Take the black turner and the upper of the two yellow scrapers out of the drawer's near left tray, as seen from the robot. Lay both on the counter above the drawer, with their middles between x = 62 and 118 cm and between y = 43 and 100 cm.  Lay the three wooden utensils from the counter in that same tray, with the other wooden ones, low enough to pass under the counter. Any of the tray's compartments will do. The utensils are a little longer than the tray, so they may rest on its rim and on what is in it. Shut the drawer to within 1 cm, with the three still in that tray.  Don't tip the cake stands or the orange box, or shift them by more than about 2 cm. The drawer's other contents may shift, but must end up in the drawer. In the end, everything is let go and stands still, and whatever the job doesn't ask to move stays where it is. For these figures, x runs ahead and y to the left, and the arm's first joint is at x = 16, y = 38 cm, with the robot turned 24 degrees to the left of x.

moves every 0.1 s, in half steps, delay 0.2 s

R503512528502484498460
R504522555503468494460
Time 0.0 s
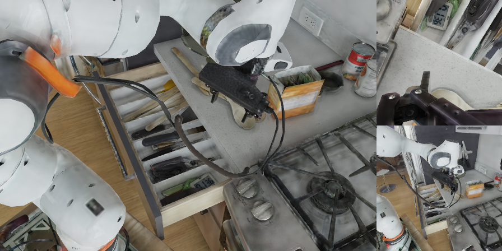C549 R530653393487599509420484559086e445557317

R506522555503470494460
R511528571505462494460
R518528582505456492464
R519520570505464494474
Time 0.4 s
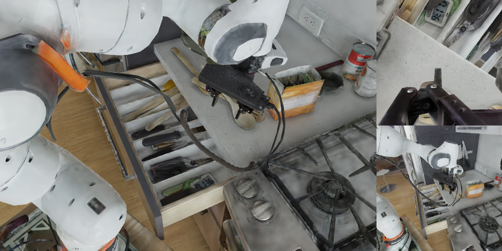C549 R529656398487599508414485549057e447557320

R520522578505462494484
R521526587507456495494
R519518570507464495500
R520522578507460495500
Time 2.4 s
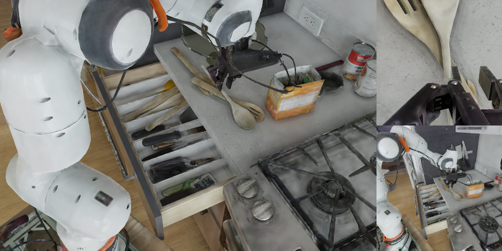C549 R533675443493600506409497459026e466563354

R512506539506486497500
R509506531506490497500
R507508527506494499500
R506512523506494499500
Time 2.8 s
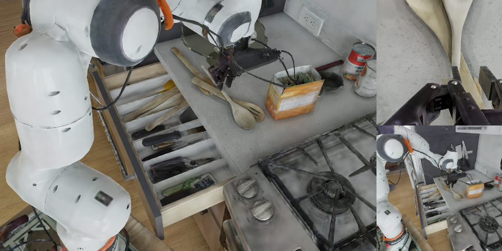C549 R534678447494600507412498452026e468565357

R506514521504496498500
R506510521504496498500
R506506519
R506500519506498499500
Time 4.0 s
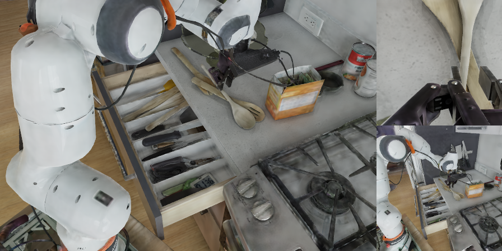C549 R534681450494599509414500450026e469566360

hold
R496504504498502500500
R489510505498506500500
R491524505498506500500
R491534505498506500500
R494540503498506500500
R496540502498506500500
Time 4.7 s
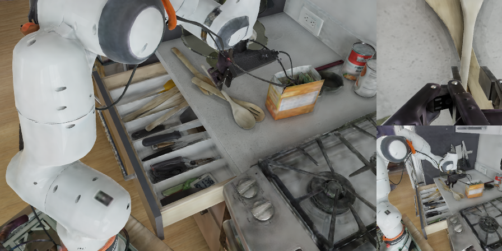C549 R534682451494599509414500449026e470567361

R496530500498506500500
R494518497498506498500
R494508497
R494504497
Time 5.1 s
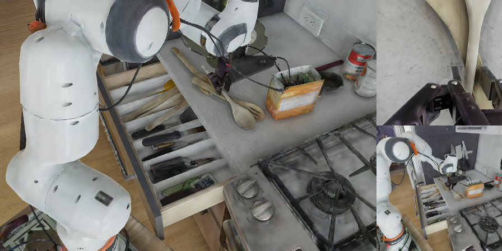C549 R534688452494599509414499450026e471568363

R494504495498506500474
R495504493498506500474
R495504493498506500478
R495506493498504500488
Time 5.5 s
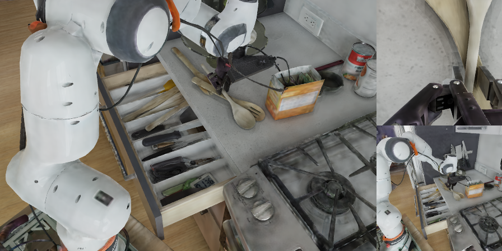C549 R534688453495599509413500450018e471568364

R495506491498504500489
R495506491498502500489
R495506491498502500489
R495506491
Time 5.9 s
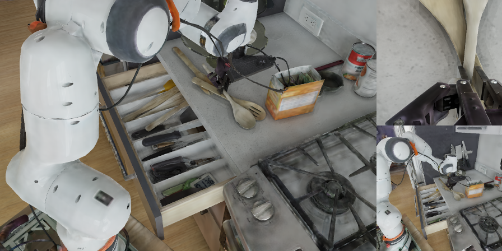C549 R534688453495599509413500452011e471568364

R495506491
R495506491
R495506491
R492482485
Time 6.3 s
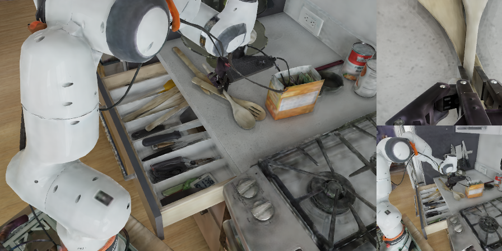C549 R534688453495599509412500452011e471568363

R488458479
R485434472
R483410468
R485418468
R487436470
R491460473
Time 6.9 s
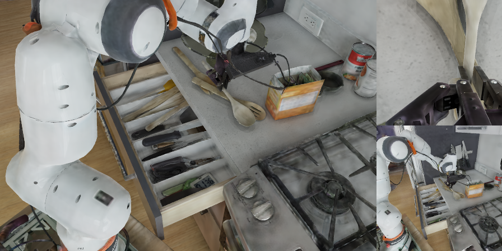C549 R533683452495599509412500453011e469567361

R492478477
R494484479
R496484481
R497482486
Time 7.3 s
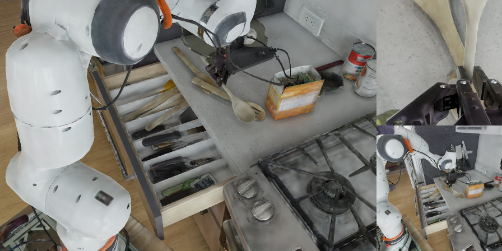C549 R532679451495599510412500453011e468565358

R497482490
R497488494
R498494498
hold
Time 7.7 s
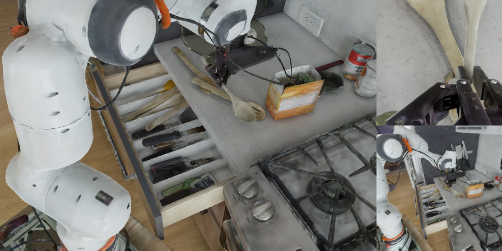C549 R532677449495600508412499452011e467564357

R500504502
R502506502
R502504502
R504504502
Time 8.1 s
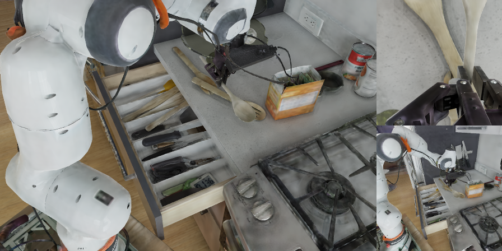C549 R531676448495600508412499452011e467564356

R504502504
R504502504
R504502504
R504502504
R504502504
R504502504
R504502504
R504502504
R504502504
R504502504
R504500504
R504500504
R504498504
R504498504
hold
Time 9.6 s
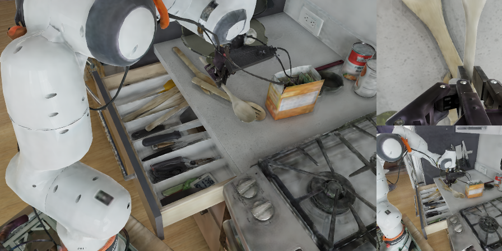C549 R531676448495600508412499452011e467564356

hold
hold
hold
hold
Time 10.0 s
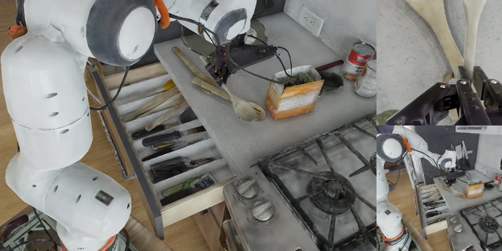C549 R531676449495600508412500452011e467564356

R470500501500482500490
R441500504500466502490
R413498505502450502490
R393498501502444504490
R386494492500440504490
R385490486500438504490
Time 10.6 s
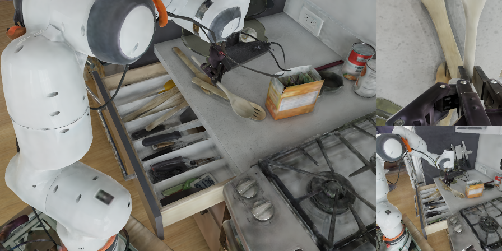C549 R526677452494600508420500441011e466564357

R385486480499438506490
R386486476499438506490
R388486474499438506490
R388486474499438506490
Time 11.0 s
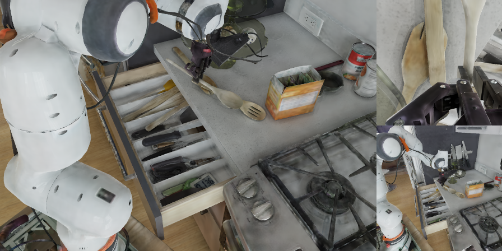C549 R511677455491599506440499420011e463563356

R386486476499438506490
R388486476499438506490
R388488476499438506490
R390488476499438506490
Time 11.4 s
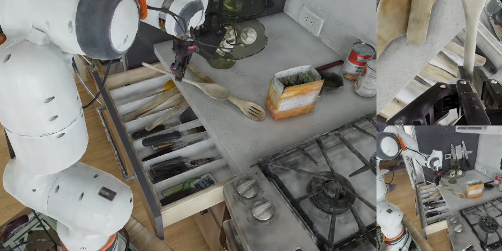C549 R496677456488599503465498406011e459562354

R392488477499436506490
R392488477499436506490
R394488477500438504490
R396488475500438504490
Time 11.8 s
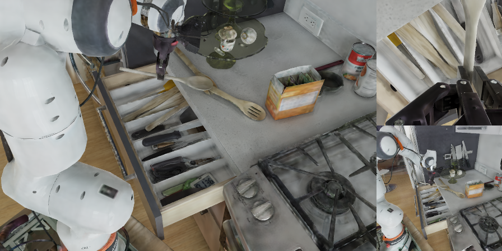C549 R480677457487599499493498400011e457561353

R396490475498438504490
R398490473498438504490
R404504476498440504490
R412518477498442504490
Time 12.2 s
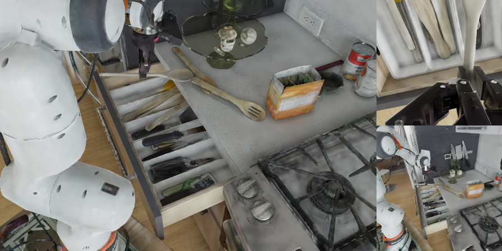C549 R465677458486599496522499402011e454561354

R434546477498454504490
R454572479498464504490
R474580483498474502490
R489592487500482502490
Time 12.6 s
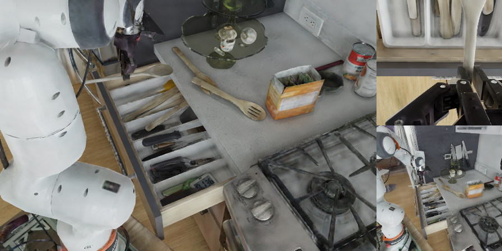C549 R452679457486599492545499411011e452561355

R495596489500488502490
R497598490500492502490
R507584495500492500490
R514568501500492500490
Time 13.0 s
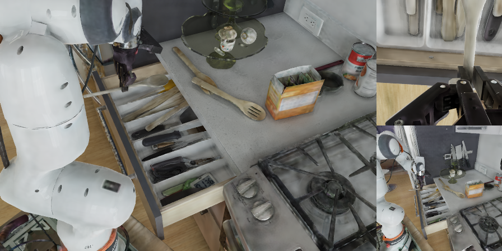C549 R450692456486599491551499414011e453564361

R537546516502494500490
R559530532502494498490
R559514532502494500490
R568510541502494500490
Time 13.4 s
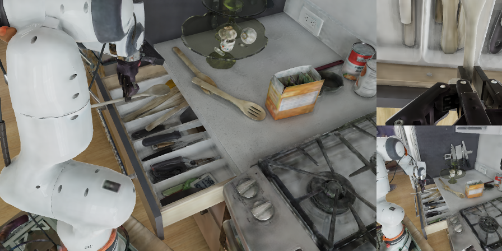C549 R452703457487599490551498414011e455568368

R572510544502494500490
R579510548
R564510539
R555514532500494498490
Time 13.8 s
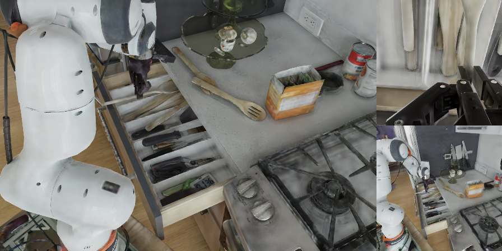C549 R462704463489599492551499414011e458571372

R546516525503494494490
R534532518508494485490
R527544515514494477490
R513540507512498479490
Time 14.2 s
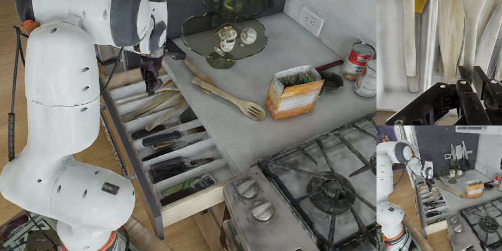C549 R471706469492600494552499414011e460574377

R500542496510498481490
R495536489510500485490
R499532488510500485490
R501528486507500487490
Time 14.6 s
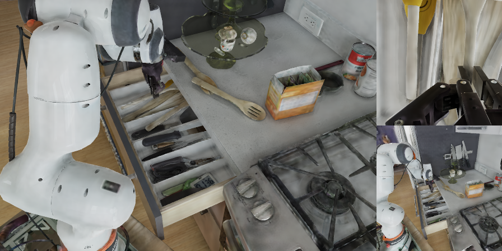C549 R474713472503600501553499415011e460576380

R501524486507500489490
R501520486505502490490
R501518486505502492490
R501518486505502492490
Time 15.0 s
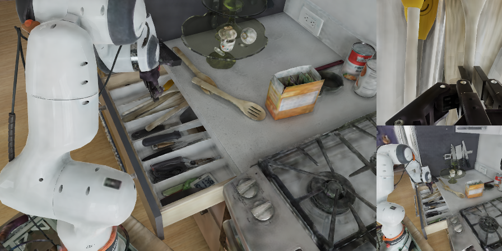C549 R474717472509599505554499416011e458577381

R501516486505500492490
R499512486505500494490
R499506486
R499502486
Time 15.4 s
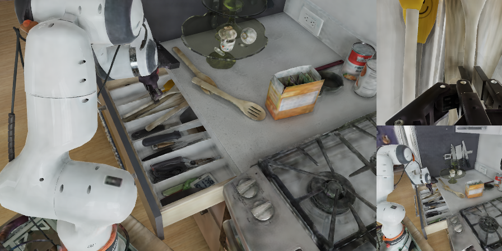C549 R474720473513599507553499415011e456578383

R501498486
R501498486
R500498484
R499498486
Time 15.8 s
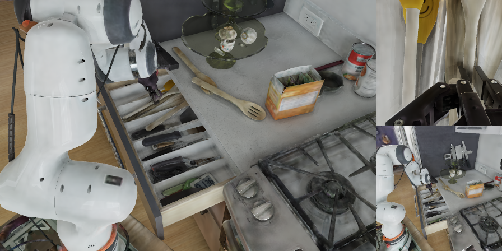C549 R474721473514599508554500416011e456579383

R499496488
R499492492
R499490494
R498490496
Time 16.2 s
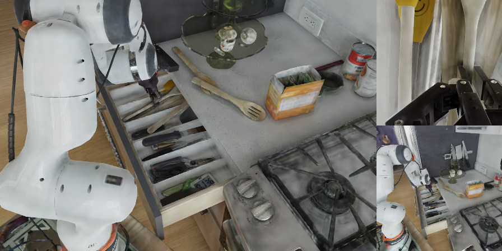C549 R474722471514599508553500415011e456579383

R500492498
R500496498
hold
hold
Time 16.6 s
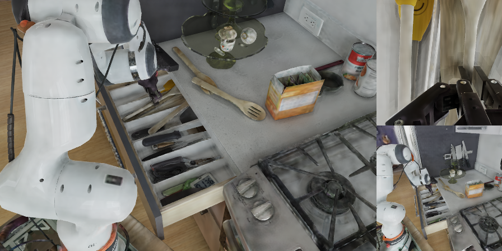C549 R474720471514599509553500415011e455578382

hold
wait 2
R500502502498500500514
R500502502498500500512
R500502502498500500512
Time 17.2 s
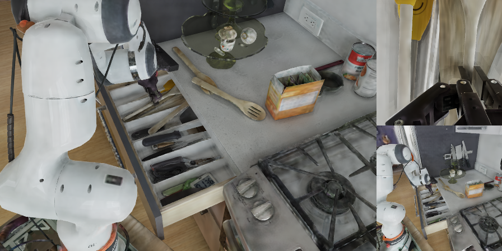C549 R474720470514599509553500415011e455577382

hold
hold
hold
hold
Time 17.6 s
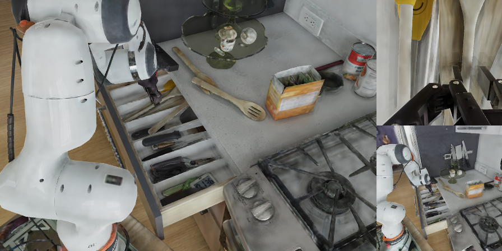C549 R474720470514599509553500415023e455577382

hold
R502500504
R502500504
R502502504
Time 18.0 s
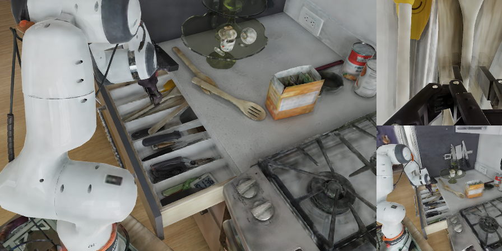C549 R474720470514599508553499415023e455577382

R500482504
R500462504
R495458510500502498508
R493458511500502498508
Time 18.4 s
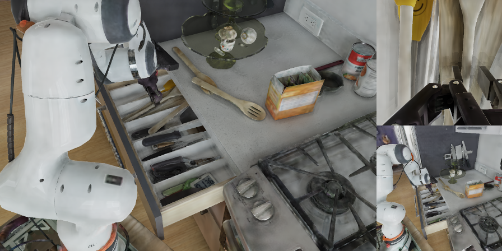C549 R474720471514599508553499415023e455577382

R480466534501508494505
R470476555499514490500
R475486550499512492500
R473500562499512490500
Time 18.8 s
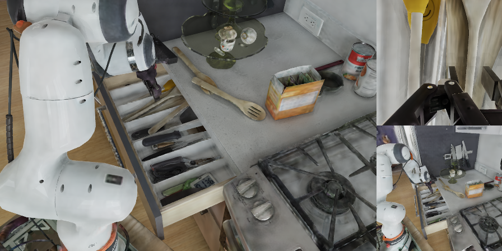C549 R473715474516598507551498414032e454577381

R481512562499512490500
R487518563499512490500
R492526555499510492500
R495532546499508492500
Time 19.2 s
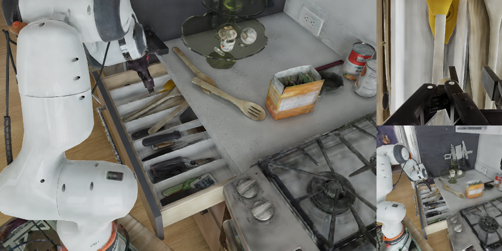C549 R468712482521598506546495411031e451579384

R501536530501506494500
R504538521
R505534513
R505530511
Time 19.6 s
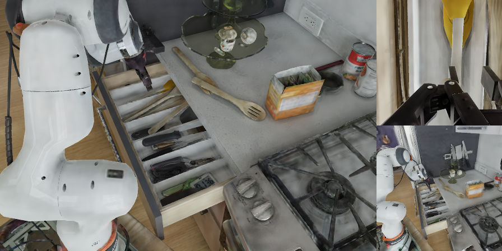C549 R466716487524597504543493410031e449584389

R503526510
R503524510
R501526510
R501522512
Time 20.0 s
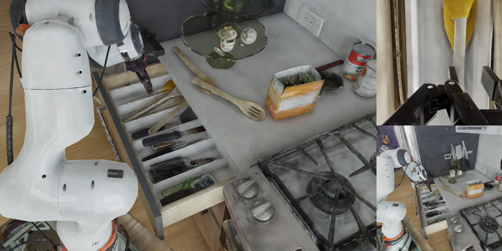C549 R467719487525597503542492410031e448586391

R501516512
R501512512
R501508512
R501506512
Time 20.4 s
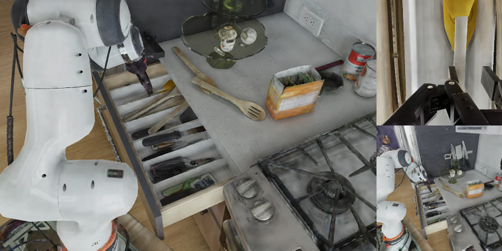C549 R467721487525597502542491410031e448588392

R501506512
R499508508
R500506504
R500504502
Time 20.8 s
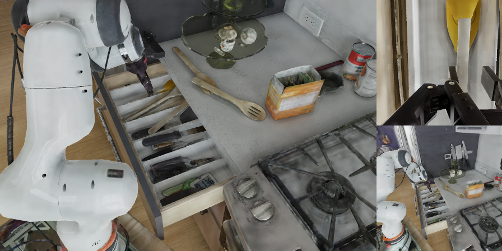C549 R467722488525597504542492410031e448588392

hold
hold
hold
hold
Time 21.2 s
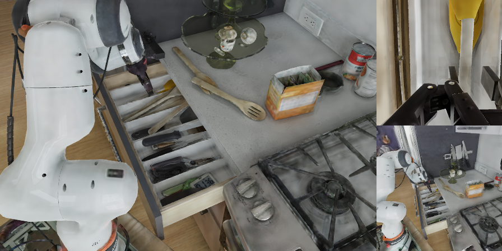C549 R467722489525597505542493409031e448589392

R496504496
R491510491500502500500
R495522491
R499532492
R505536492
R509536495
R508526497
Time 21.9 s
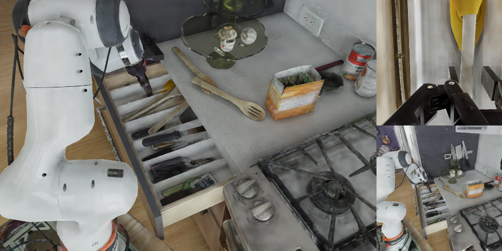C549 R466725488525597504541493409031e448589393

R506518499
R504508500
R504504500
R504504500498500500469
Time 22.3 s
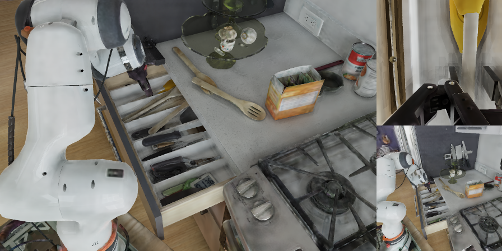C549 R467728488525597505541494409031e448591395

R502504500498500500469
R502504498498500500473
R502502498498500500483
R502502498498500500484
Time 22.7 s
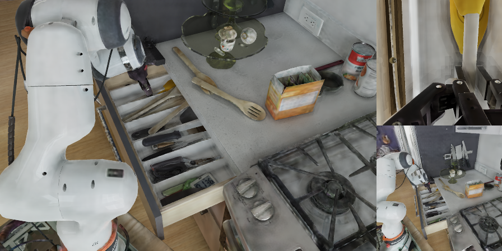C549 R467729488525597505541494409017e448592395

R502502498498500500484
R502502498498500500484
R502502496
R500502496
R500502496
R500502496
